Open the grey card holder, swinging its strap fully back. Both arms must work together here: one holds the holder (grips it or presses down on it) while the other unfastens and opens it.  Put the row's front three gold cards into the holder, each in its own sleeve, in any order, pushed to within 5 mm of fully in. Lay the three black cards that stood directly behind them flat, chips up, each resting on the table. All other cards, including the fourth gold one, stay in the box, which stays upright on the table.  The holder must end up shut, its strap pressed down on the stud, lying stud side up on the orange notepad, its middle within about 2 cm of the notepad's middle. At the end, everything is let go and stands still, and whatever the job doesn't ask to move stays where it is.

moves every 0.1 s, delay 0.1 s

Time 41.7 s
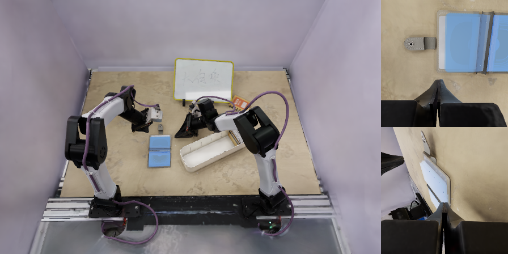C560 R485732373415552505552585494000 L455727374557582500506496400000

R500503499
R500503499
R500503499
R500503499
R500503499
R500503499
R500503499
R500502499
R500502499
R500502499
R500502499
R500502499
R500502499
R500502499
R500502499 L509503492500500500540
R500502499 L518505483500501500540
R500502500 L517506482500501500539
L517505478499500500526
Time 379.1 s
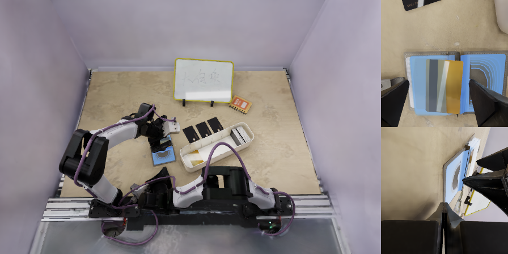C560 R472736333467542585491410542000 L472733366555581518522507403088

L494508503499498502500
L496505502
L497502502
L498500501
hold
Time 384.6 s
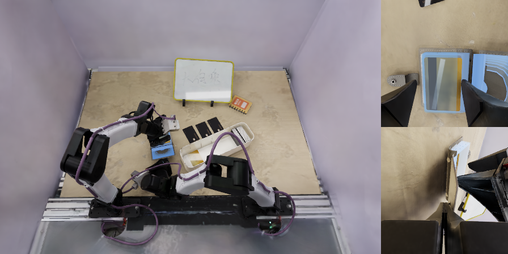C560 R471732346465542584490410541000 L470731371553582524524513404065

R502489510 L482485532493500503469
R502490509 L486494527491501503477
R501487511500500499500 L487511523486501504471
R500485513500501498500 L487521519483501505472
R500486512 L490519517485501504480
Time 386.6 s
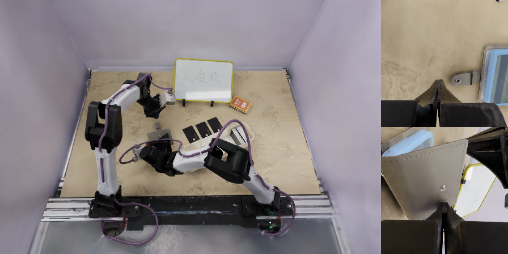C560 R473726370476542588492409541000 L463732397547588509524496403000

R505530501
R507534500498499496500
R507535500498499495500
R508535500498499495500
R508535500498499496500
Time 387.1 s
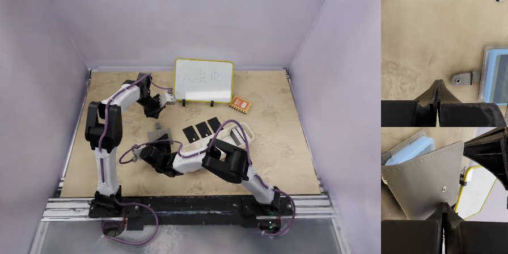C560 R472729370476541588494409540000 L463732397547588509524496403000

R508533499498499496500
R508530499498499496500
R508527500498499496500
R508525500498499496500
R508524500498499496500
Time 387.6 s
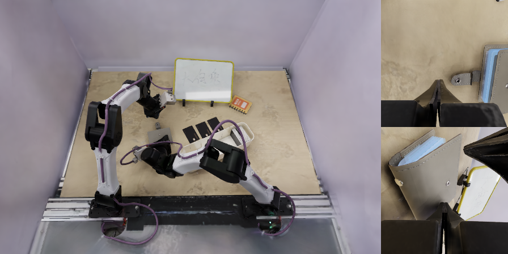C560 R472731370476541588494409540000 L463732397547588509524496403000

R508524500498499495500
R508523500498499495500
R506517499498499496500
R505515498498499497500
R505514498497499496500
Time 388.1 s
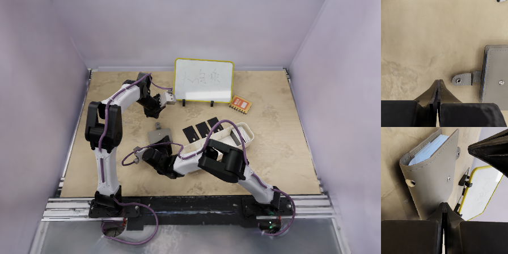C560 R473733370475540588494408540000 L463732397547588509524497403000

R505514498497500496500
R505514498497500496500
R505514498497500496500
R505517498497500496500
R505520498497500496500
R505521498497500496500
R505521498496500495500
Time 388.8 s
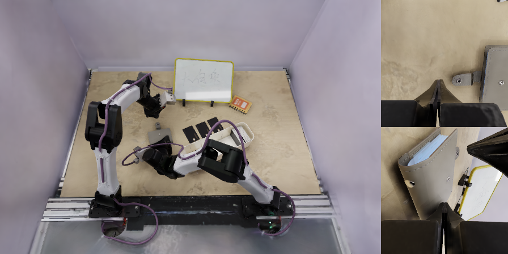C560 R473733370475538589495408538000 L463732397547588509524497403000

R505520498496499495500
R505520497495499495500
R505520497495499495500
R505521497495499495500
R505521497495499495500
R505520497495499495500
R505520498495499495500
R505520497495499495500 L499502498492499498500
R505520497495499495500 L497504497484498496500
R505520497495499495500 L498508497477498495500
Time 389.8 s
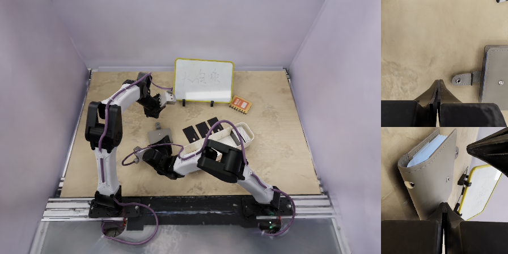C560 R473733370476538589495408538000 L464731397548587508524496403000

R505521497495499495500 L495517493471498494500
R505521497495499495500 L493522483467499494500
R505520498495499495500 L494521477465500494500
R505520497495499495500 L496514474473501495500
R505520497495499495500 L498506473481501497500
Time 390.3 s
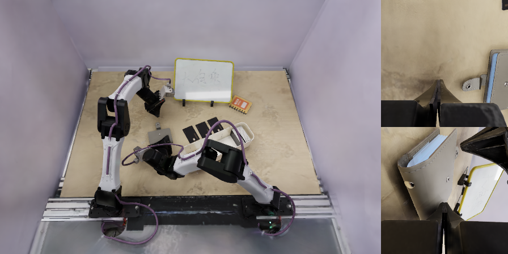C560 R473733370476538589495408538000 L464737402555582486525468408000

R505520497495499495500 L498499470487501498500
R505520497495499495500 L500499474491501499500
R505521497495499495500 L500496478493501500500
R505521497495499495500 L499493481495502501500
R505521497495499495500 L499490485497501501500
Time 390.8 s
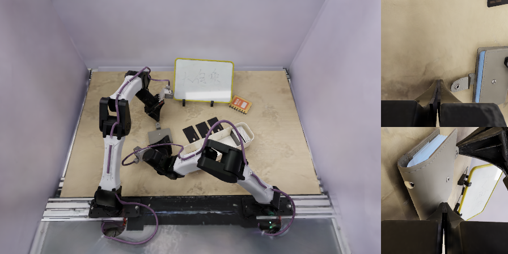C560 R473733370476538589495408538000 L464737396557579479524459412000

R505520497495499495500 L498487485497501501500
R505520497495499495500 L498484485
R505520497495499495500 L499481487
R505520497495499495500 L500477486
R505521497495499495500 L500475486
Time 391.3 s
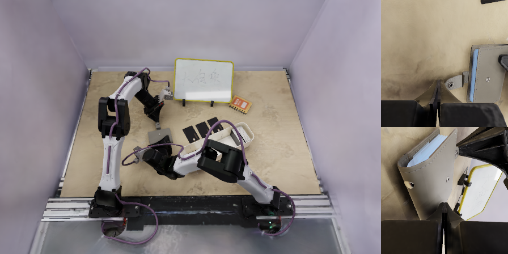C560 R473733371476538589495408538000 L464736394557579478524458412000

R505520497495499495500 L501475482504501502500
R505521497495499495500 L502476478509501504500
R505521497495499495500 L503478474514501505500
R505521497495499495500 L504480472515500507500
R505520497495499495500 L505489475516500508500
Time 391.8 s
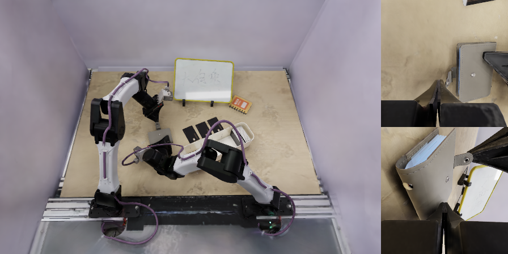C560 R473733371476538589495407538000 L465728386556582486523469408000

R505520497495499495500 L502495484520499508500
R505520497495499495500 L500498490522498508500
R506520497495499494500 L500498492523497508500
R505520497495499494500 L499498496517497507500
R505520497495499494500 L500500494510497505500
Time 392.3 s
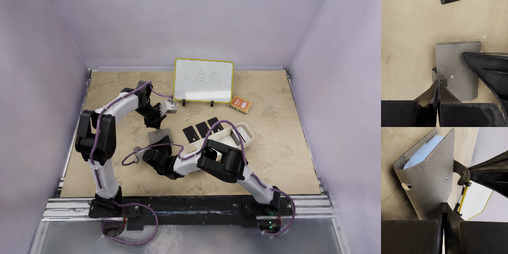C560 R473733371476538589495407538000 L467727379550586507523494403000

R506520497495499494500 L500501493504497503500
R505520497495499495500 L499504490501497503500
R506520497495499495500 L499506488499498503500
R506520497495499494500 L500507486498498503500
R506520497495499494500 L500508485498498503500
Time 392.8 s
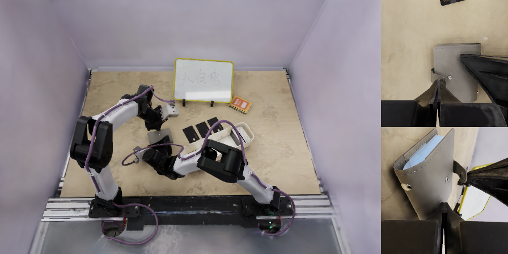C560 R473733371476538589495407538000 L468727378550586512524499403000

R506520497495499495500 L499507487498499503500
R506520497495499494500 L499507489498499503500
R505520497495499495500 L498506492499498503500
R506520497495499495500 L497505494499498502500
R505520497495499495500 L496503497
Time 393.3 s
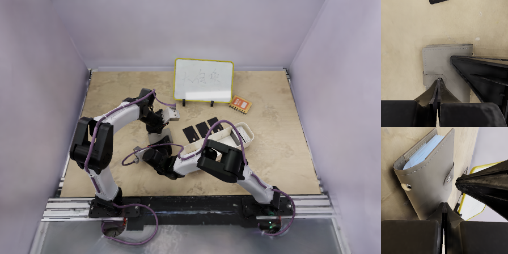C560 R473733371476538589495407538000 L469730373549587509524496403000

R506520497495499494500 L496499501
R506520497495499494500 L497499501502499502500
R506520497495499494500 L497499501
R506520497495499495500 L497499501
R505520497495499495500 L497499501
R505520497495499495500 L497498501
R506520497495499495500 L498499501
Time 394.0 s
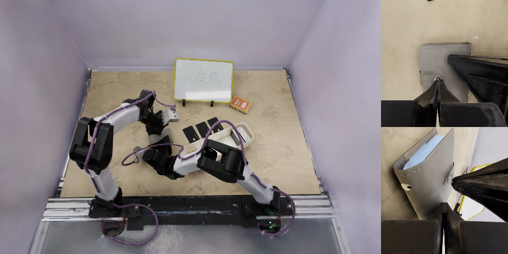C560 R473733371476538589495407538000 L468730373548587510525497403000

R505520497495499495500
R506520497495499494500
R506520497495499494500
R505520497495499495500
R505520497495499495500
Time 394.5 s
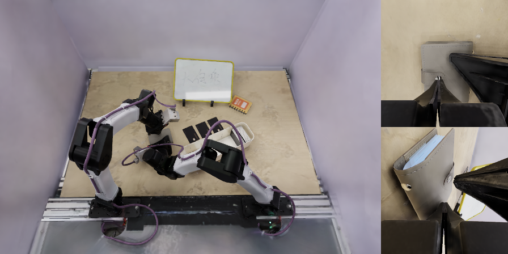C560 R473733371476538589495407538000 L468730373547588511526498403000

R505520497495499495500 L500503500
R506520497495499495500 L500505500
R506520497495499494500 L500508500
R505520497495499495500 L500510501
R506520497495499494500 L500512501
R505520497495499495500 L500511501
R505520497495499495500 L500510501
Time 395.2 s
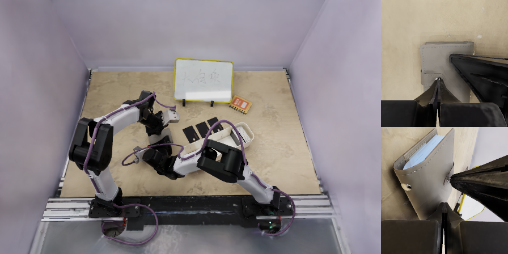C560 R473733371476538589495407538000 L468731373547587511526499403000

R506520497495499495500 L500509500
R506520497495499495500 L500508500
R506520497495499494500 L500508499
R505520497495499494500 L499508499
R506520497495499495500 L499508499
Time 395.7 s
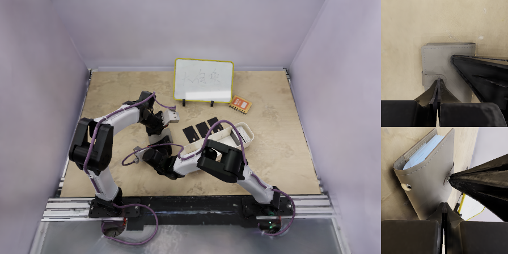C560 R473733371476538589495407538000 L468731374548587512526500403000

R506520497495499495500 L499508498
R506520497495499495500 L500507499
R506520497495499495500 L499499498
R506520497495499494500 L499491498
R505520497495499495500 L490482497
R506520497495499495500 L482474496
R506514497495499495500 L471468494499498501525
R507509497495499495500 L462463493500496500525
R507503498495499495500 L458459490502496500522
R507503498495499494500 L470464491502498500500
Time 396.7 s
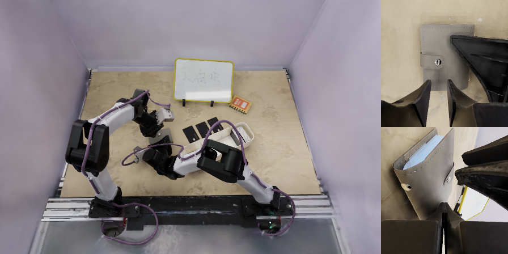C560 R473733371476538589495407538000 L460727372545589510530495405024

R508493496495499494500 L470469488502499500526
R509484495495499494500 L468473486501499500526
R509475494495499495500 L460472485501497500519
R508475494497500496500 L468475487
R505474496493499500500 L469477483501498500525
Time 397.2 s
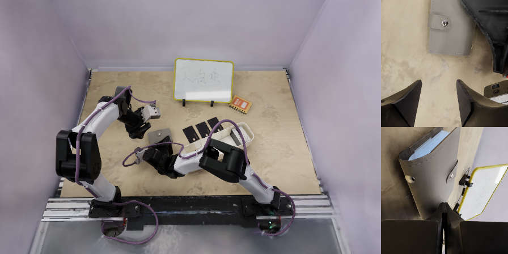C560 R474733370476543587489410541000 L447720369543589514537497407051

R501472498490498504500 L470479481500499500525
R499471498486497507500 L462478478499498500519
R498471499489498507500 L469480481
R495470499488497509500 L470481480500499500513
R492469499488497509500 L471480480501499500513
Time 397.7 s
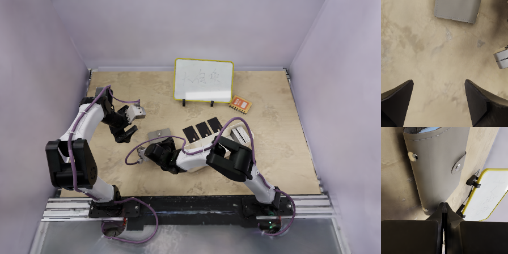C560 R477733369475555579485417554000 L433716364540591515543496410078

R491467499485496510500 L463478479501498500510
R490468499489497509500 L470480483
R490467498488496510514 L472481482501499500500
R490466498489496510513 L475481484502500500500
R489465498488496510512 L472480484502499501500
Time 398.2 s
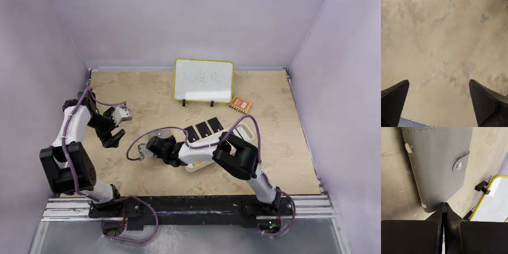C560 R477732369471565570486425565006 L421713358538591516548495412088

R490468496488496509500 L472479486503499501500
R489469495491497508500 L481480489503501501500
R489467496487496510512 L491483491503502500500
R489465496482494511512 L497485494502503500500
R488465496477492512523 L500486495502502500500
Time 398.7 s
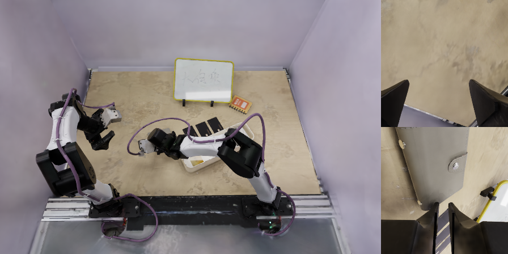C560 R477731370467574559486434574019 L413711355536591518551496414088

R487467495473491512515 L500486496503502500500
R486469494473491512523 L500486497503501500500
R486472492472490512513 L500487497503501500500
R487480491472490511522 L500488498
R489490490471489509514 L501492498
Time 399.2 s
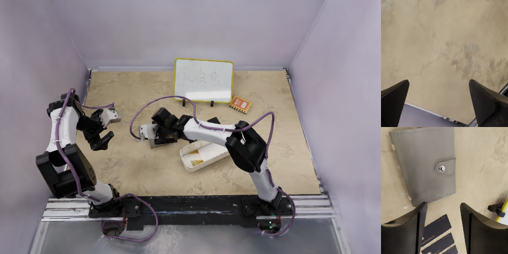C560 R474725373454583530487460591053 L412709355536591519550498413088

R491496489470489507535 L502497499
R492495487470488507526
R492491487470487508519
R492488486471487509500
R493485485479489508500
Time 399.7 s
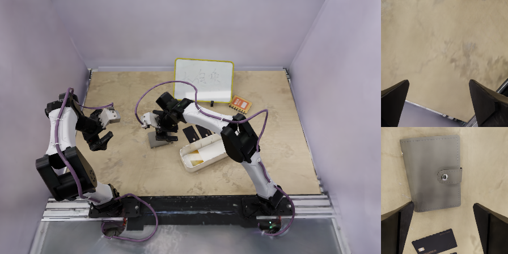C560 R473729375447585497481492598087 L413708354536591518550498413088

R495484482486491505500
R497482481492493503500
R493478485496494504500
R491478490498495505500
R492480491499496504500
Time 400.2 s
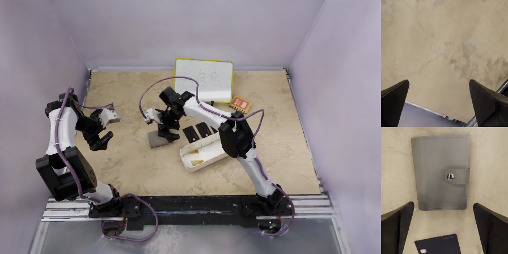C560 R474730373446583485478504597087 L413708354537591519550498413088

R492482493500497504500
R494487495501498503500
R496491496
R498491498
R500492501
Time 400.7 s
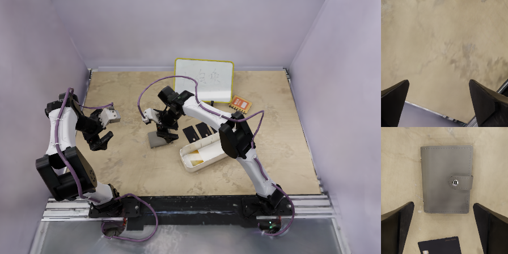C560 R472727371444581482475505597087 L413708354537591519550498413088

R501492502
R501492502
R501493502
R501495502
R501499501
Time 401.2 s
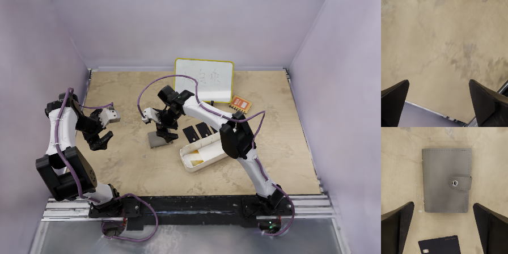C560 R472724371443581483475503597087 L413708354537591519550498413088

R501503501
R502506501
R501506501
R501505501
R500503502
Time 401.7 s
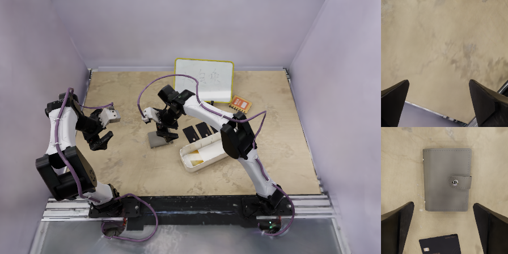C560 R472725371443581483475503597087 L413708354537591519550498413088

R500503502
R500503502
R500503502
R500503501
R501503501
R501503501
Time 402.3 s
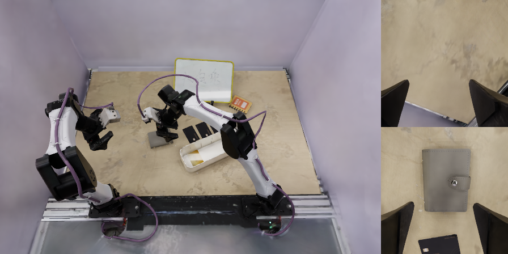C560 R472724371443580483475502597087 L413708354537591519550498413088

R499511500
R496517500
R495521500
R495520500
R495522499
R497524498498500497500
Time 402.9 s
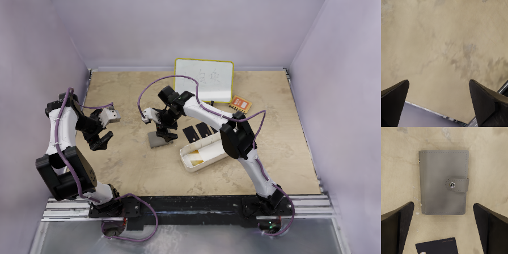C560 R471726372442580484475501597087 L413708354537591519550498413088

R498525497498500497500
R498524497498500497500
R498522497
R498521497
R499523496498500498500
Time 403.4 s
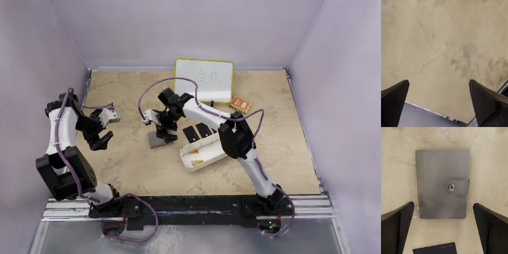C560 R470730372442580484475501597087 L413708354537591519550498413088

R499521496498500497500
R499519496498500497500
R498515496498500497500
R498514497
R498513497
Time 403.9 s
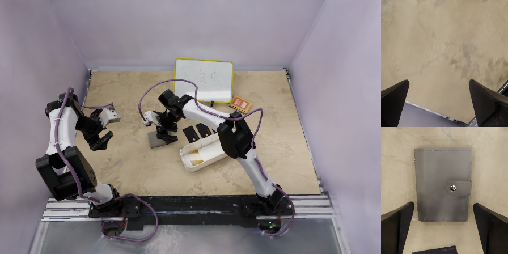C560 R471732372442580484475501597087 L413708354537591519550498413088

R498513497
R498510497
R498504498
R498497500
R498494502
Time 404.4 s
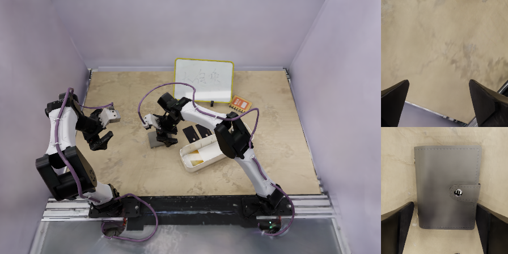C560 R471737370445582482475504597087 L413708354537591519550498413088

R498494502
R499495502
R500497501
hold
hold
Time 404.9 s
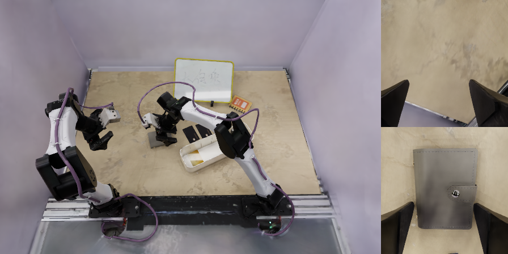C560 R470735371444581483475503597087 L413708354537591519550498413088

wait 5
R501499500500500500488
R501499500500500500488
R501499500500500501491
hold
hold
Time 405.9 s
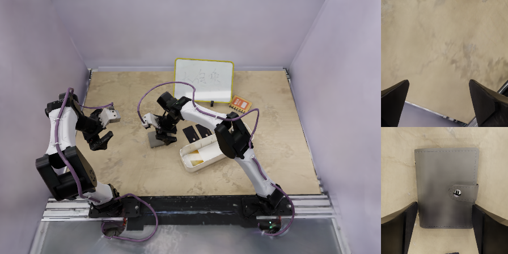C560 R470735371444581483475504597076 L413708354537591519550498413088

hold
R500499500501500501488
R500500500500500501488
R500500500500500501489
R500499500500500501490
R500499500500500500490
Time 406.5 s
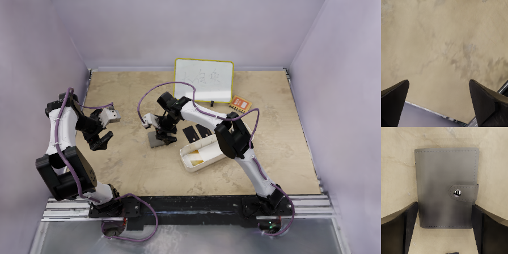C560 R470735371444581483475503597075 L413708354537591519550498413088

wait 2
R500493500
R500486500
R505473501500508500490
R511460503500516500490
R519450507501523500490
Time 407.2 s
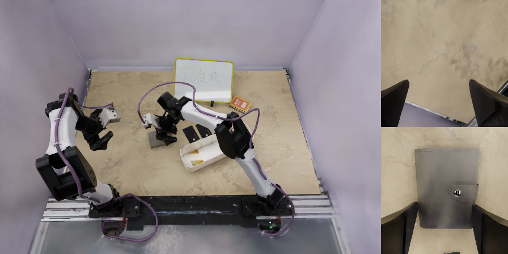C560 R471734370445582484479505598075 L413708354537591519550498413088

R525445511502527501490
R528449517503530502490
R533459522503532501490
R537469524502533500490
R538474525502532500490
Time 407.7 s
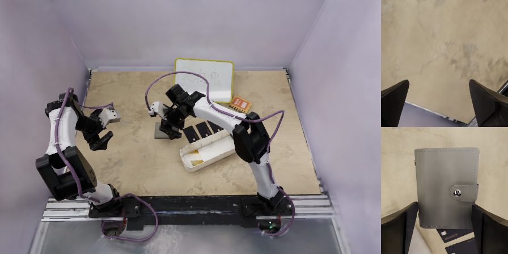C560 R481718372442582500506504600075 L413708354537591519550498413088

R539476525502532500490
R539476526503532501490
R540477527504532501490
R540479528504532501490
R541481528504532501490
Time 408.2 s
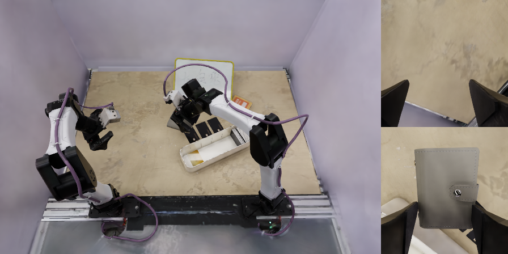C560 R498712379448583521544504590075 L413708354537591519550498413088

R542482529504532501490
R543485529504532500490
R543486529504532500490
R543488530505532500490
R544489530505532500490
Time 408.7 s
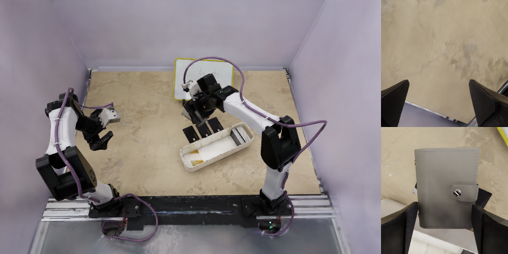C560 R513709386459584537572504569075 L413708354537591519550498413088

R531490523505524500490
R529491523505522500490
R526492522505520500490
R527493522505520500490
R521492519505516500490
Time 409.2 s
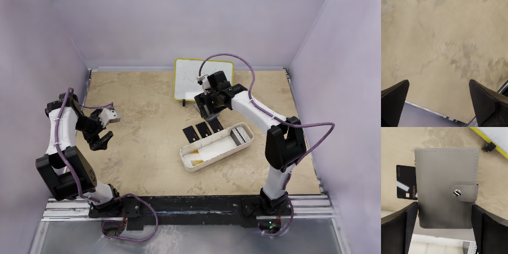C560 R524709392470584546587503550075 L413708354537591519550498413088

R520492518505515499490
R516492517505513499490
R515493516505512499490
R515493517505512499490
R515494517505511499490
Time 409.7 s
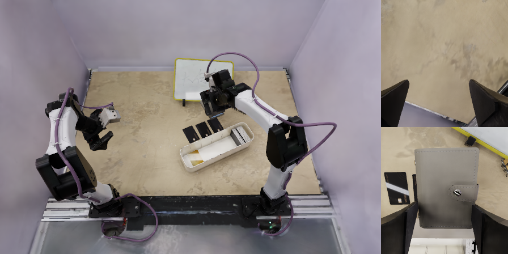C560 R529709395477584549592503539075 L413708354537591519550498413088

R513494516505510499490
R513495516505510499490
R512495516505510499490
R510496514505508498490
R508496513504507498490
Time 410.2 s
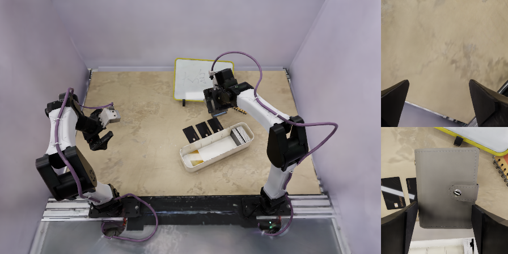C560 R532709397480584551595503532075 L413708354537591519550498413088

R506496512504505498490
R505496511504505498490
R505496511504504498490
R505496511504504498490
R504496510504503499490
